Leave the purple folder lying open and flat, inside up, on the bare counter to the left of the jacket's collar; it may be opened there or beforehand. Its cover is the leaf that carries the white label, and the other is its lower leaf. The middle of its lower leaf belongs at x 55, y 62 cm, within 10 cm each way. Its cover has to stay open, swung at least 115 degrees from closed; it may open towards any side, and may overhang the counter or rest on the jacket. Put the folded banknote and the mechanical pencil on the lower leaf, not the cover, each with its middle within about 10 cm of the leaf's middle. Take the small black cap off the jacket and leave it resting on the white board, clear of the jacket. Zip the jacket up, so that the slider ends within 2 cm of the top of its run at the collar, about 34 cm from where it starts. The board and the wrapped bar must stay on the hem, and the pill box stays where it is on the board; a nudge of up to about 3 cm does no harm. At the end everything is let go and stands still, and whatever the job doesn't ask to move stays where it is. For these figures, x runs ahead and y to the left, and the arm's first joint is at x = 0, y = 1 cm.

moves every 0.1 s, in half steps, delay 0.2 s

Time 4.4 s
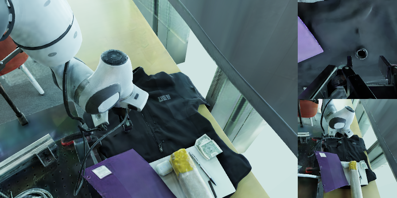C554 R477699363498600500461499592049e436538319

R511516504
R511512504
R511506504
R511504504
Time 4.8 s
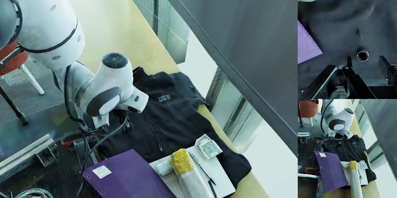C554 R478701363498600500461499592049e437540320

R511502504
R512502502
R510502503
R506502502
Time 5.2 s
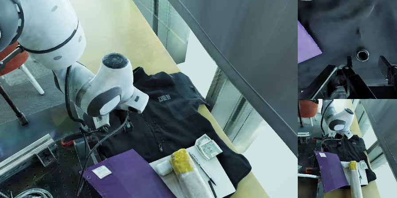C554 R478702363498600500461499592049e437541321

hold
hold
hold
hold
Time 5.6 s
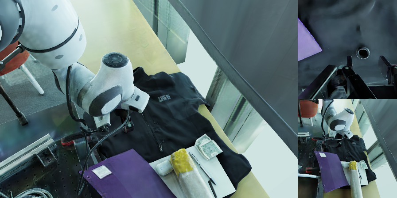C554 R479702364500600500461500592049e437541322

hold
R500514500
R497526501
R497526501
R499530502
R501530503
R501522503
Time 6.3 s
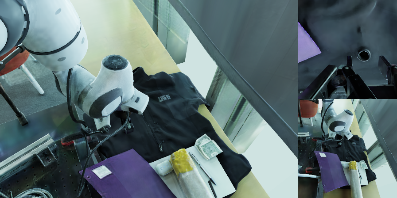C554 R479704364500600500461500592049e438543322

R501520503
R501518503
R501516503
R501518503
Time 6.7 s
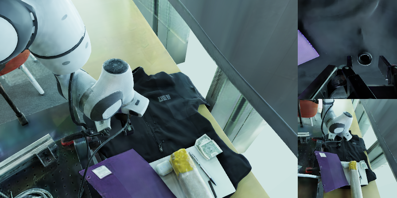C554 R479708364499600500461500592049e439546324

R502520501
R502520501
R502514501500502500460
R501508503500502500460
